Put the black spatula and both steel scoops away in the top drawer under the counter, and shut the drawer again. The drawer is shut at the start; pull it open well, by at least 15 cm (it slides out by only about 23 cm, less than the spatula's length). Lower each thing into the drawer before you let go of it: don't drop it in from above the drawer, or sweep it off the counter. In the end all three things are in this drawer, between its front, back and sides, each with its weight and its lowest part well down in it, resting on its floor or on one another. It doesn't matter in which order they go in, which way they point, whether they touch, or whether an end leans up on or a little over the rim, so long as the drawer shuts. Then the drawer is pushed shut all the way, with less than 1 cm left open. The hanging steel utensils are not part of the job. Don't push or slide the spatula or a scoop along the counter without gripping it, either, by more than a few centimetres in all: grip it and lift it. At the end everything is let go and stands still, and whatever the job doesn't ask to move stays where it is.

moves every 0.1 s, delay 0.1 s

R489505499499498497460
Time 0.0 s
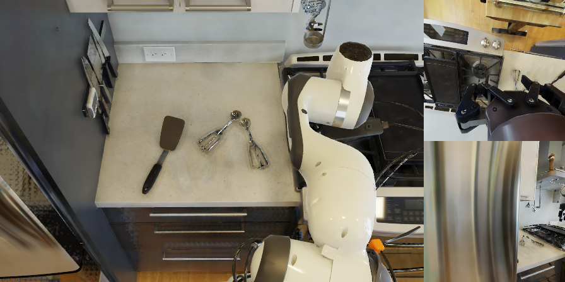C556 R579743409504600504401504486088e544668291

R477509499497495495460
R457517497495492490460
R443523496494489486465
R433527494493488484476
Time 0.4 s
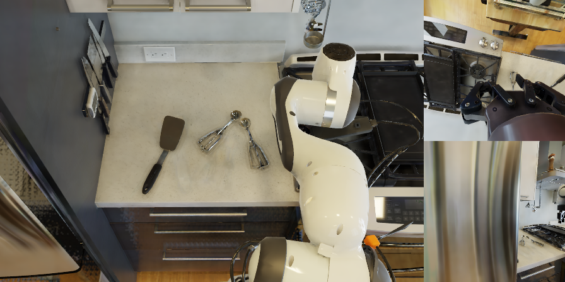C556 R571747409508600501403508479058e543668291

R429528493493487482486
R431529492493486482500
R433529493493486482500
R435532490492486482500
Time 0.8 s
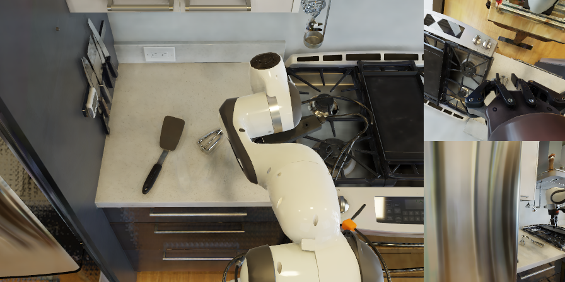C556 R547756407525597496410522463039e540667293

R437533487491486481500
R439535483494485481500
R440536481497484482500
R443538476503482484500
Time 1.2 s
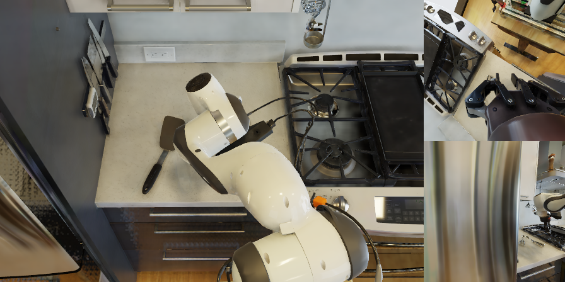C556 R525766403542590494422533446039e536667299

R445539472508479486500
R449541468512477488500
R452542463514476489500
R455542460515476489500
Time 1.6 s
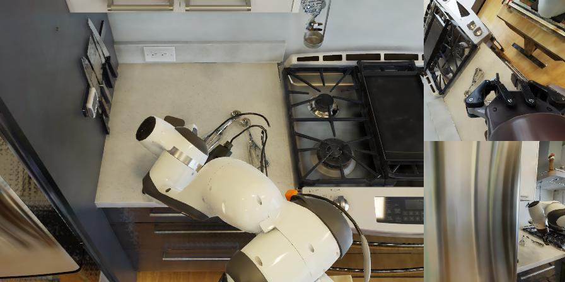C556 R507779394555583510442546433039e532667301

R456543459515476490500
R455544461515476490500
R454546462514476491500
R453550471513476491500
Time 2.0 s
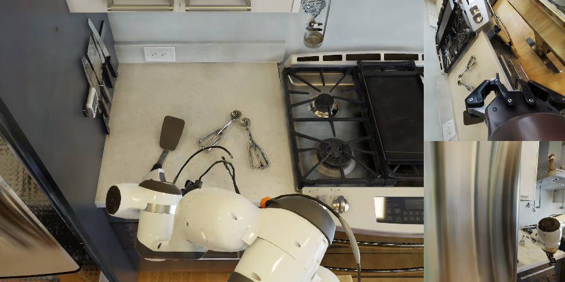C556 R492792380558573537467562429039e528668301

R452554478512477492500
R456556490514478497500
R458557498516479501500
R461555508517480504500
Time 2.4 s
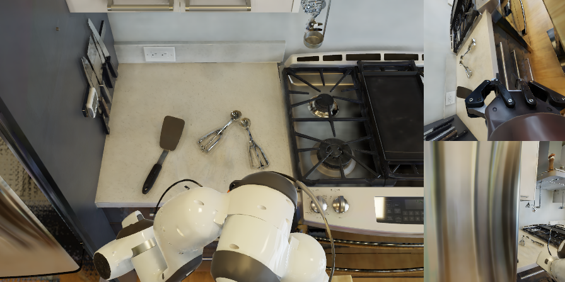C556 R479806373549561562491575434039e519671314

R464552512517481506500
R470545514515485506500
R476538514512488505500
R483524511508494503500
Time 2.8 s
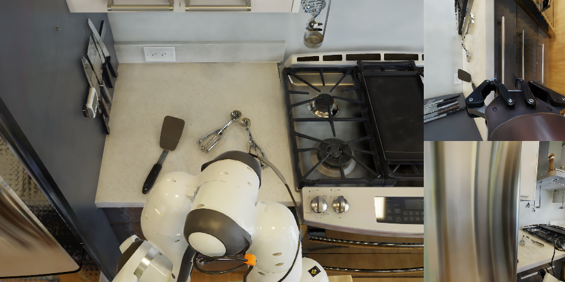C556 R471820376531551580500584446039e507679331

R488512508505497502500
R491503506503499502500
R493498505503500502500
R495496504503500501500
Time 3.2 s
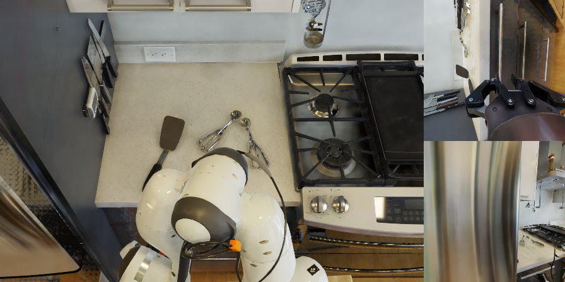C556 R468825377528549583501586449039e502685337

R496497504
R497498503
R499500502
hold
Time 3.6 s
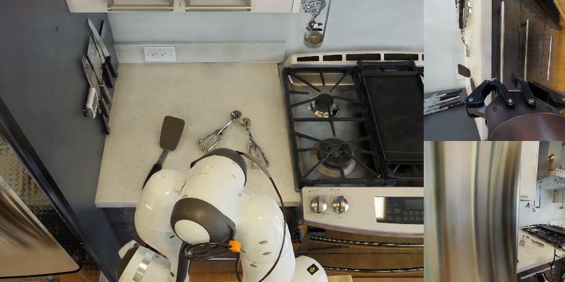C556 R467824378527547584501587451039e501685337

hold
hold
hold
hold
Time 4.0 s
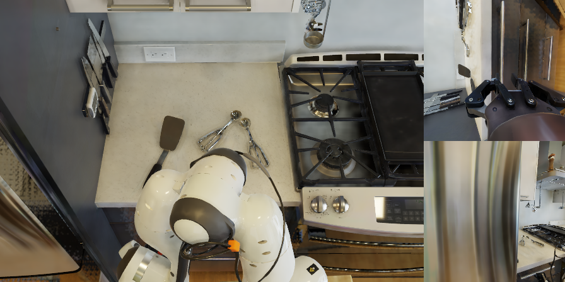C556 R467824378527547584500587451039e501686337

hold
R503505509
R506510517
R510517528
R512522533
R512523530
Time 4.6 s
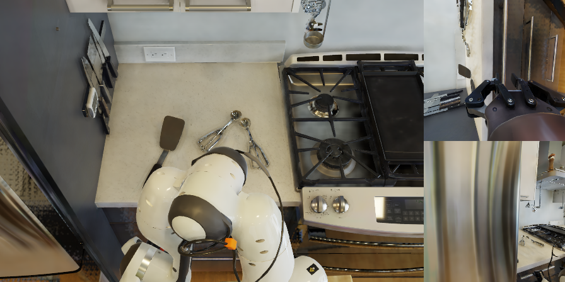C556 R469826384527545585501588453039e500687340

R510521524497501501500
R507518518496501501500
R505516514497501501500
R502511509497501502500
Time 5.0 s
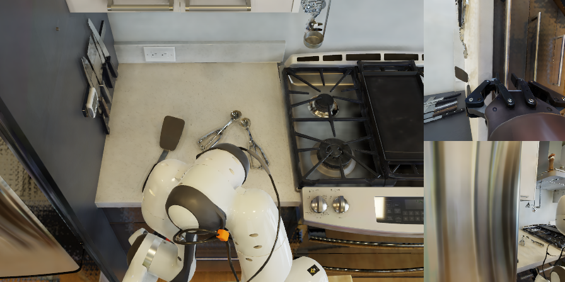C556 R472831392527544586502589454039e500691345

R501508504497501502500
R500506501497500501500
R500504499497500501500
R501504499497500501500
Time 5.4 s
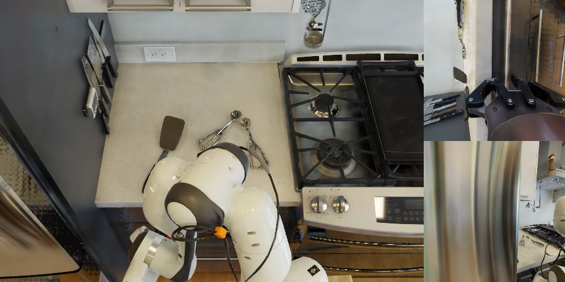C556 R472832394527544586501589454039e500692346

R501504499497500501500
R501503500497500501500
hold
hold
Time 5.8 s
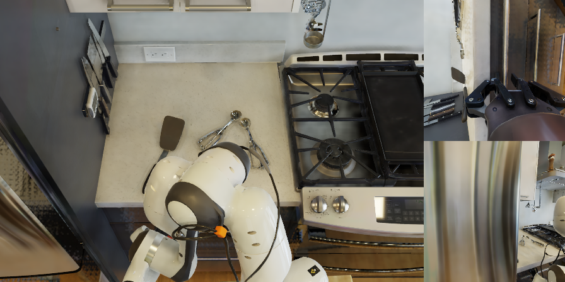C556 R472834394527546584500588452039e500692347

R500498499
R499497499
R499497499
R500497499
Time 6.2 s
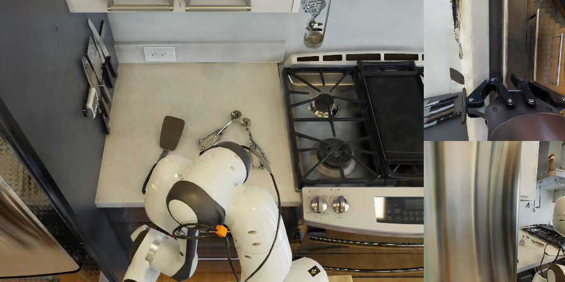C556 R472834394527547584500587451039e501692347

R501497500
R501497500
R501497500
R502498500
R502498499
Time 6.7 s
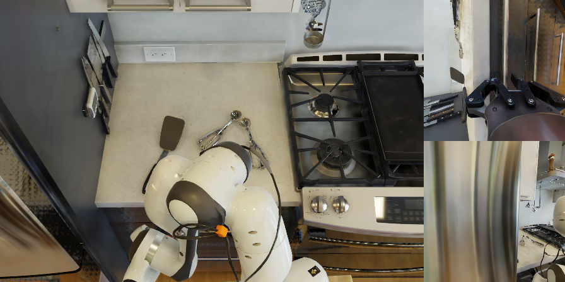C556 R472834394527547584500587451039e501692347

hold
R501499499500501500460
R500500500500501500460
R500500500500501500464
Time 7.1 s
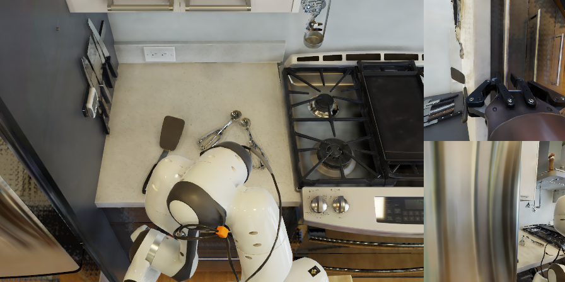C556 R472833394526547584501587451031e501691346

R500501500500501500474
R500501500500501500484
R500501500500501500485
R500501500500501500485
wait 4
R500501488
R500500477
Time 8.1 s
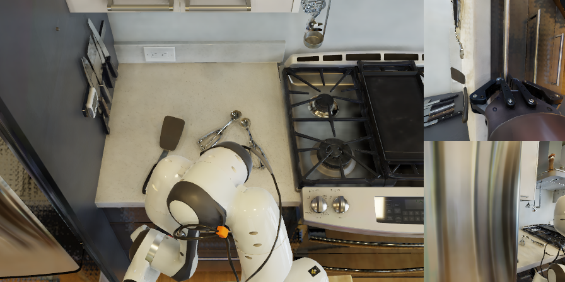C556 R472833394527547584500587451015e501691346

R501500459497500500490
R501500443495499500490
R501501428490498500490
R501501418486497500490
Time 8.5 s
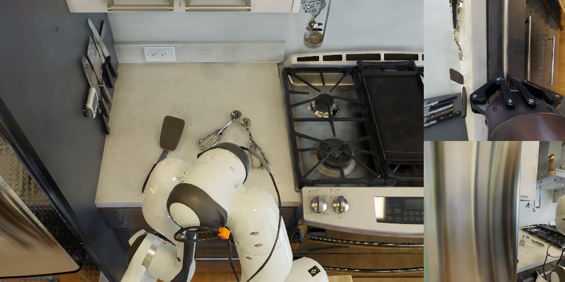C556 R472833386529549582500586448015e501690345

R501501414483497501490
R501502413482497501490
R500502417482496501490
R500502421482496501490
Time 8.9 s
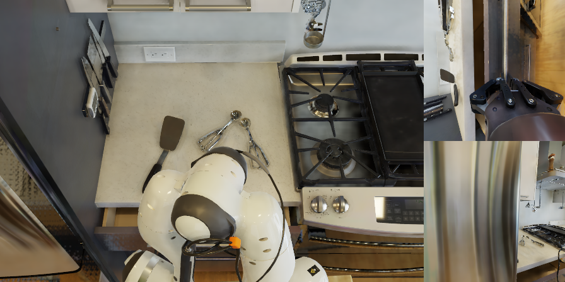C556 R472833363530561573499577436015e502685338

R500502434485497502490
R500502446487497502490
R500502459490497501490
R500502467492497501490
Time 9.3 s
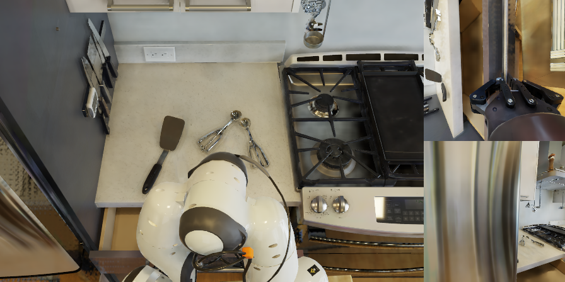C556 R472833344529571564499567426016e503681331

R500502478495498501490
R500502485496498501490
R500502490497498501490
R500502492498498501490
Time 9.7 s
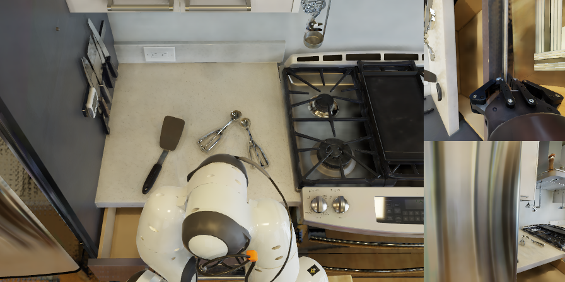C556 R472833339529574561499564423016e504680330

R500502493498498501490
R500502493498498501490
R500502493498498501490
R500502494
R500502495
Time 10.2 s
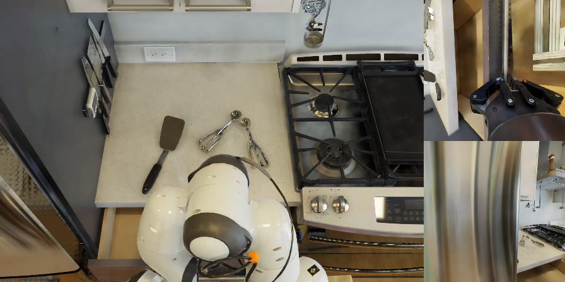C556 R472833338528574561500563423016e504680329

R500502496
R500502498
hold
hold
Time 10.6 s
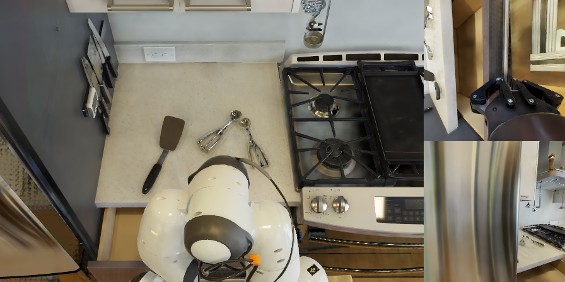C556 R472833337527575560500563422016e505679328

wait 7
R500502500500500500520
R500501500500500500520
R500501500500500500520
R501499503501500499513
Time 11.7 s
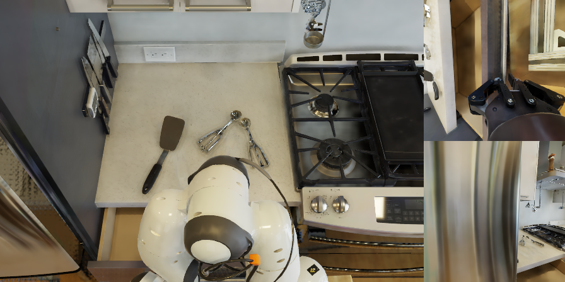C556 R472834336526576559500561421028e505679328

R498489500
R495479494
R493466494501500499500
R492454497500498499500
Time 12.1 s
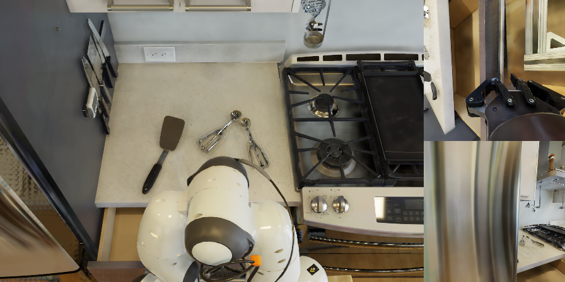C556 R472833333528577558500560420036e506678325

R495450509499496499500
R501449523499495499500
R509451540499494499500
R514452551499493499500
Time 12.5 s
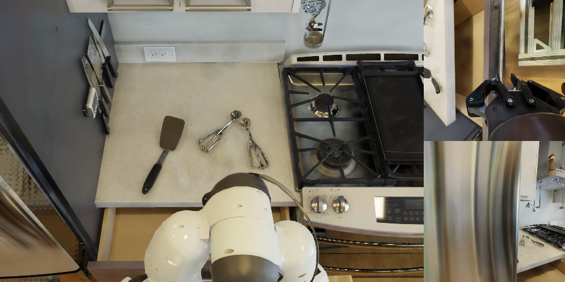C556 R469822330529581551503553415036e516671309

R519454567497492499500
R522456576494491498500
R525459582491491497500
R527462583488490496500
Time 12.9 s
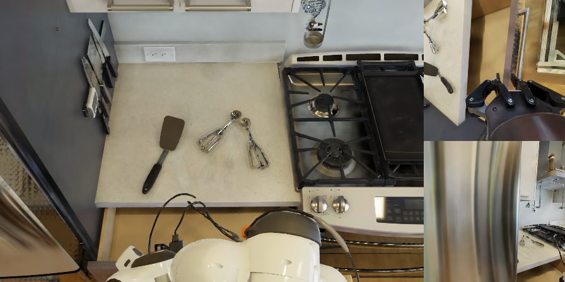C556 R473811347527584547511546412036e530668291

R528468583486489496500
R528473583485488497500
R528478585486485498500
R527482586486483500500
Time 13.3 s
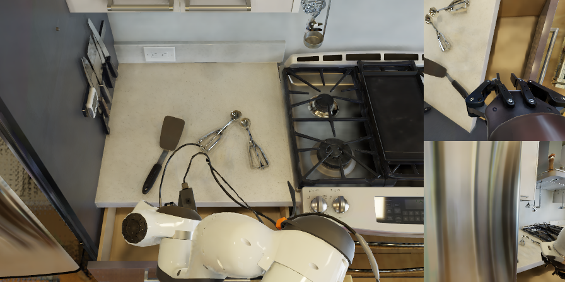C556 R480801372523589538523533409036e537668291

R526488586486481501500
R525493587486481502500
R525496588485481502500
R524498590485480502500
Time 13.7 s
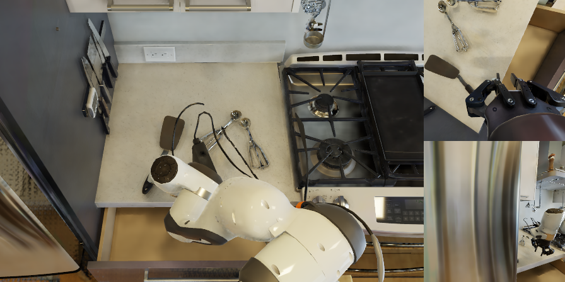C556 R488794397514594531540523411036e537667301

R524499592485480501500
R524500593485479501500
R524501592485480500500
R524501591484480501500
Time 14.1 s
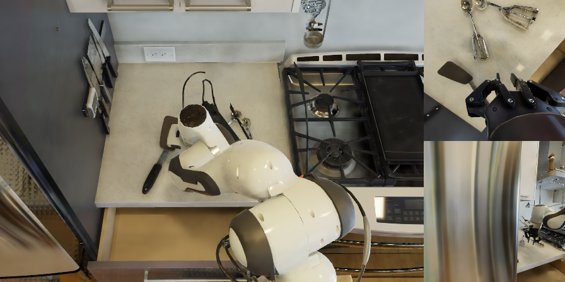C556 R495791423504598521557515419036e535668317

R522502585484481501500
R520502580485482501500
R516504566487485500500
R512504554489488500500
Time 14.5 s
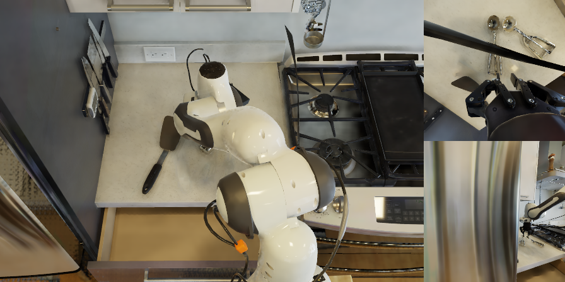C556 R502788446500600509571507430036e530674334

R506506534491492500500
R503505519493496500500
R502505508495498500500
R502503502496499500500
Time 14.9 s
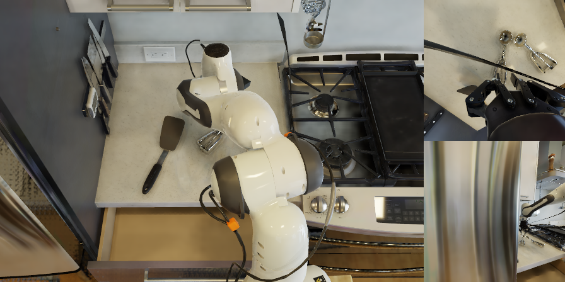C556 R504789457499600504577503436036e528680345

R503502499496500501500
R503502498496500501500
R503502499497500500500
R503503500
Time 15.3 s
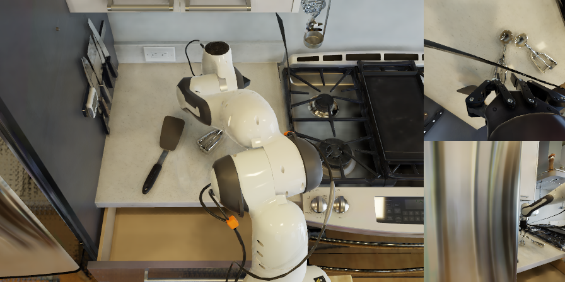C556 R504789457499600502577502436036e528680346

R501502500
hold
hold
hold
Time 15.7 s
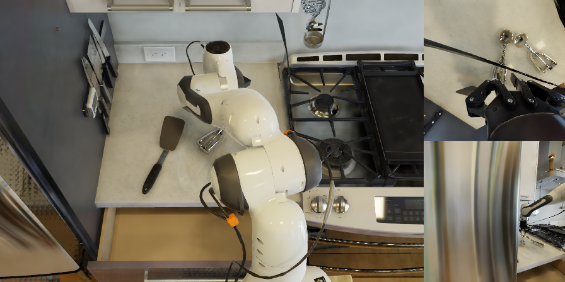C556 R504790457499600501577501436036e528681347

hold
hold
R501507500500501500537
R501515500500501500537
R501529501500502500534
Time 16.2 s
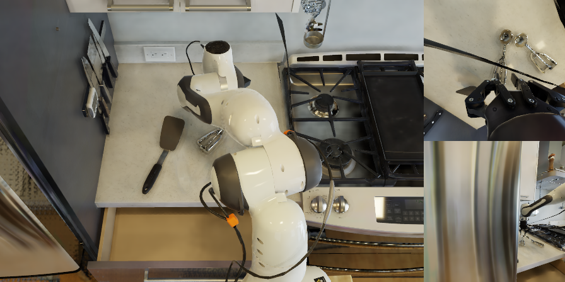C556 R504790457499600500577501436044e528681348

R500537502501502500523
R499538503501502500514
R498535502
R498528501502502501500
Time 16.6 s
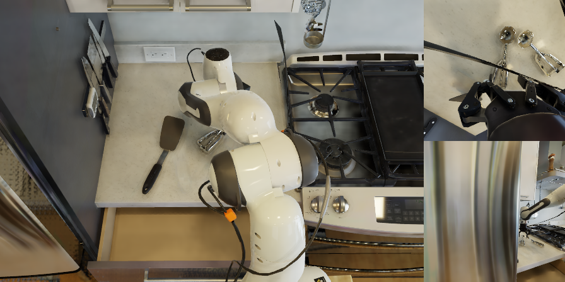C556 R505799457500600499577499436073e527684351

R498522501502502501500
R499517500502502501500
R499514500502502501500
R498513500503502501500
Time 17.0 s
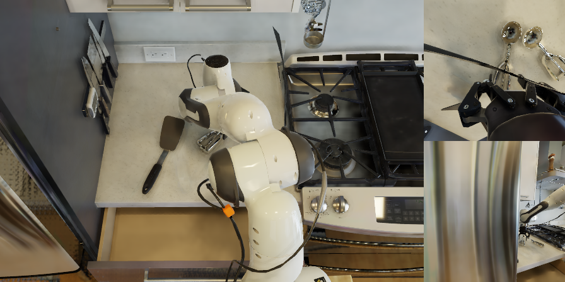C556 R505806457500600498577499436073e526686354

R498512500503502501500
R498512500502502501500
R498512499502502501500
R498509500502502501500
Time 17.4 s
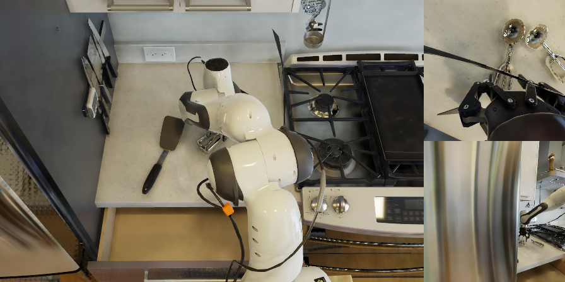C556 R505809457500600499577499436073e526687355

R498507500502502501500
R498504500502502501500
R498503500502502501500
R498502500502502501500
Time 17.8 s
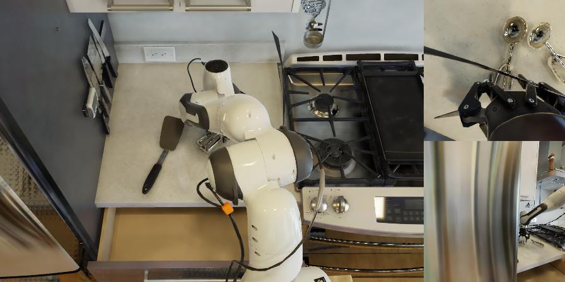C556 R505810457500600499577499436073e526688356

R498502500502502501500
R499502499502502501500
R500502498
R500500498
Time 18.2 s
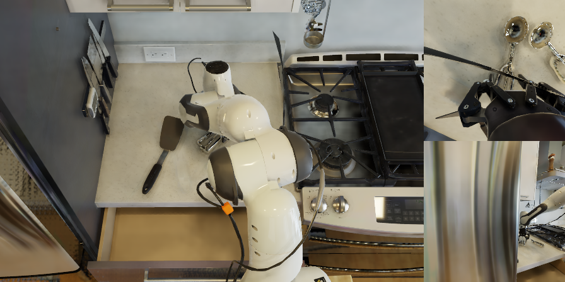C556 R504811458499600500576501435073e526688356

R500499498
R500497499
R500497499
R500497499
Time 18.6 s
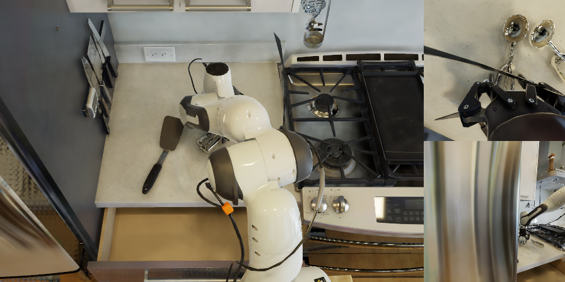C556 R504812458499600501576501435073e526688356

R500497499
R501498498
R501499498
hold
hold
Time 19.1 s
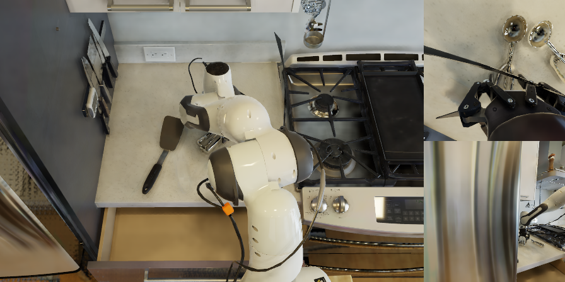C556 R504811458499600501576502435073e526688355

hold
hold
hold
R500500500500500500460
R500500500500500500460
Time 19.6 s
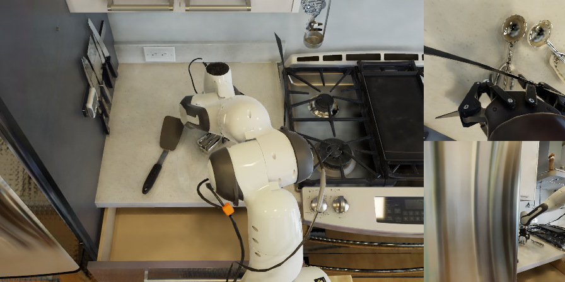C556 R505811457499600501576501435071e526687355

R500500500500500500460
R500500500500500500460
R500500500500500500460
R500500500500500500460
